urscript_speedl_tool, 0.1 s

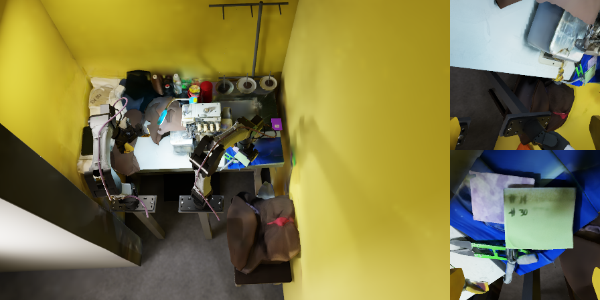R 72 1341 675, -5 100 5, 77 7 -64, 92. L -386 1215 663, 51 85 15, 76 -53 38, 93. Camera 1421, -1 89 45, 100 1 0

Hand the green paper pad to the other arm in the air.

speedl(in_tool([0.000, 0.000, 0.000, 0.00, 0.00, 0.00]), a=5) # right
rq_move(1) # right
speedl(in_tool([0.000, 0.000, 0.000, 0.00, 0.00, 0.00]), a=5) # left
rq_move(0) # left
